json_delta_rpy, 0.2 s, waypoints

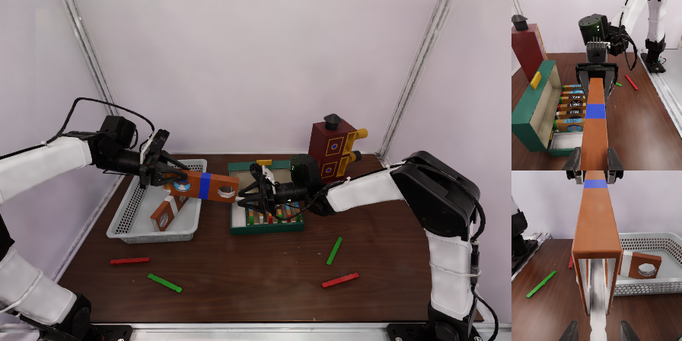R 299 45 168, 0 99 -17, 100 1 1, 31. L 295 192 265, 2 -96 -28, -100 -1 -1, 21. Camera -176 10 659, 77 0 -63, 0 -100 0

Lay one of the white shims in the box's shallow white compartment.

{"right": {"position": {"x": 0.3, "y": 0.1, "z": 0.2}, "rotation": {"roll": 0.2, "pitch": 0.0, "yaw": 0.0}, "grip": 0.00}, "left": {"position": {"x": 0.2, "y": 0.0, "z": 0.8}, "rotation": {"roll": 0.2, "pitch": 0.2, "yaw": -0.1}, "grip": 0.00}}
